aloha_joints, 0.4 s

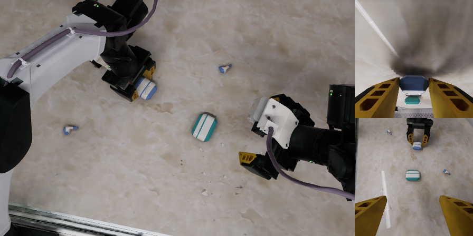R joints 11 85 59 -42 -39 -57, 298 -145 147, 18 66 -73, 97 -26 1, 87. L joints -20 131 100 -60 19 -87, 389 107 17, -12 -30 -95, 93 -37 0, 44. Camera 154 -24 769, 23 4 -97, 19 -98 0
[-0.348, 2.294, 1.753, -1.040, 0.339, -1.524, 0.47, 0.190, 1.490, 1.029, -0.724, -0.674, -0.995, 0.94]

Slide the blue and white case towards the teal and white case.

[-0.389, 2.227, 1.761, -1.084, 0.248, -1.151, 0.00, 0.190, 1.490, 1.029, -0.724, -0.674, -0.995, 0.95]
